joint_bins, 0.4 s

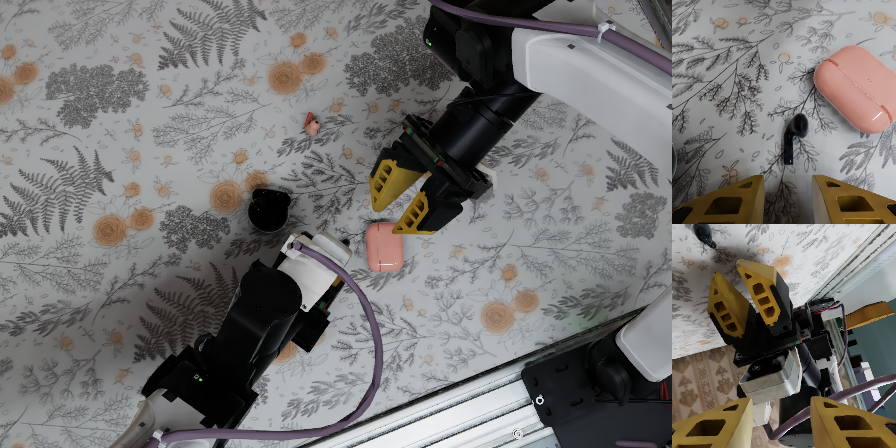R joints 10 105 75 -81 -57 84, 237 -113 144, -37 78 -51, -93 -25 28, 29. L joints -58 98 36 20 1 2, 230 -27 28, 41 -62 -67, -83 -55 0, 23. Camera 133 -6 762, 18 -8 -98, -36 -93 1

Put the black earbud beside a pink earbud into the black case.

128 128 128 128 128 128 80 128 136 132 132 128 128 60
